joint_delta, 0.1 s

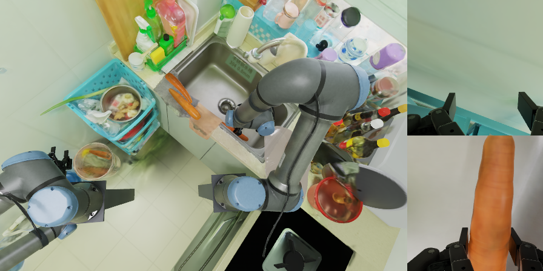R joints -97 -133 -133 -20 105 105, 332 -403 661, -24 30 -92, -87 36 34, 44. L joints 39 -179 -137 -34 36 60, 264 531 624, 99 6 -11, 8 35 93, 71. Camera 34 -57 1748, 25 -15 -96, -6 -99 14

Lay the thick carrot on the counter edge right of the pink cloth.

R500504501495500500460 L500500500500500500499
